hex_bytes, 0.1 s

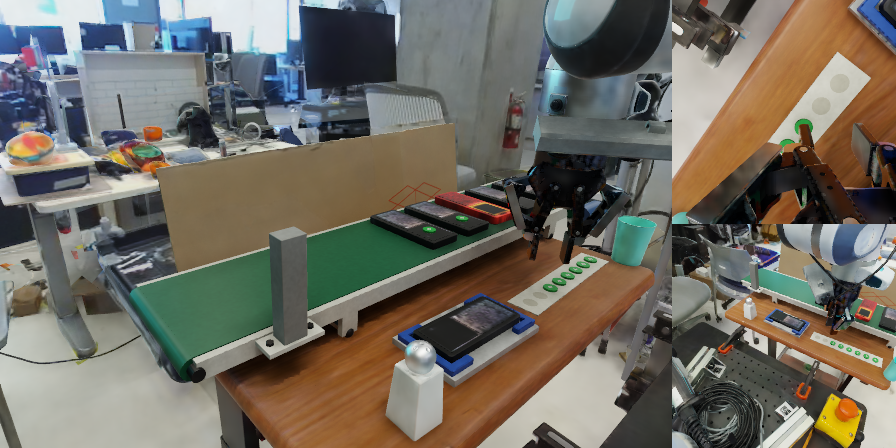R 274 232 503, 0 100 2, -97 0 22, 35. Camera 295, 1 37 93, 100 -2 0

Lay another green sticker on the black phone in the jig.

7B87E68658208069CA9B7
